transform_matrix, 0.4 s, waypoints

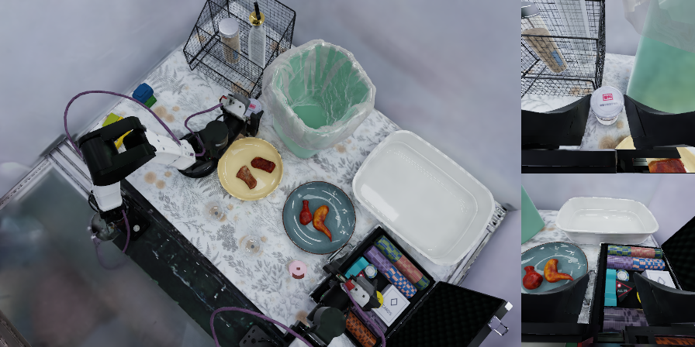R 327 -319 89, 98 -8 -16, -7 -99 11, 91. L 486 202 97, 98 14 -11, 14 -99 1, 62. Camera 188 -95 963, 18 16 -97, 66 -75 0
right matrix: 0.164 -0.066 0.984 0.327 0.094 -0.992 -0.082 -0.319 0.982 0.105 -0.157 0.089; gripper: 0.091
left matrix: 0.104 0.143 0.984 0.486 0.027 -0.990 0.140 0.202 0.994 0.012 -0.107 0.097; gripper: 0.062

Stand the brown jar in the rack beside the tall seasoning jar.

right matrix: 0.163 -0.066 0.984 0.327 0.093 -0.992 -0.082 -0.319 0.982 0.105 -0.156 0.089
left matrix: 0.106 0.142 0.984 0.469 0.023 -0.990 0.140 0.209 0.994 0.008 -0.108 0.142; gripper: 0.044
